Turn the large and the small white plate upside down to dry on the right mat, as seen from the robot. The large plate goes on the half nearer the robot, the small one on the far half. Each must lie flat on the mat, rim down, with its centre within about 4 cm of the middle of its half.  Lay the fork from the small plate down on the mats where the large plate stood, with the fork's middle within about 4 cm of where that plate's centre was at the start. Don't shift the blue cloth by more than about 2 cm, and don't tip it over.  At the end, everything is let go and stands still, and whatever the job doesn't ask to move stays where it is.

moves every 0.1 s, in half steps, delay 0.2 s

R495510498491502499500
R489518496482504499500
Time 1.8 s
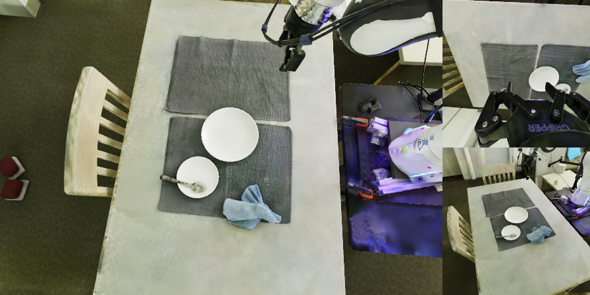C573 R540646359487599505496504400087e647534311

R473548492464506498486
R458572494451506497486
R437602494438506496477
R418626496429508496487
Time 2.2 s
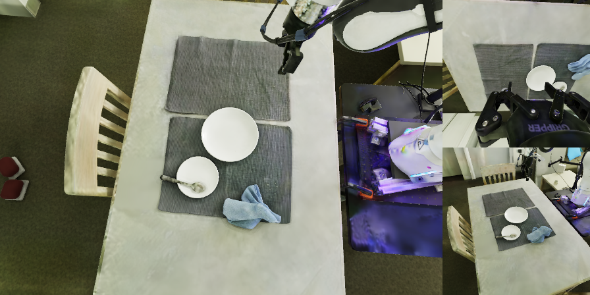C573 R538652356487598487491486401074e638536314

R405642497425506497477
R399650502424506500486
R399648502425504504478
R399642498424504506486
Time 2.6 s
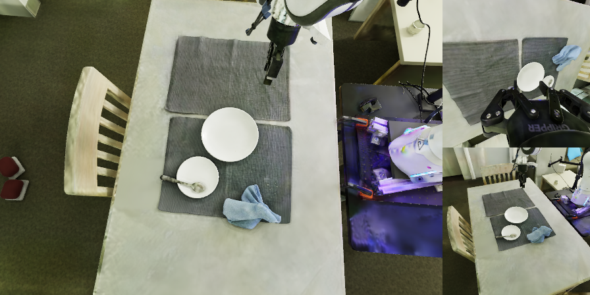C573 R530668353487589456485455412054e620545321

R408618498432502509483
R417596499439502511490
R434562502453500512490
R447534503463500511500
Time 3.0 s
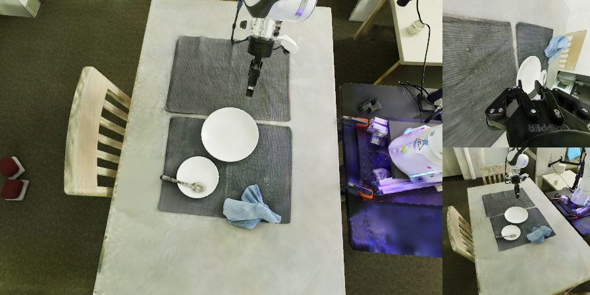C573 R520690351483567427483425436033e599566336

R461510506478500509500
R471494504486498508500
R479486502492498506500
R483484501495498504500
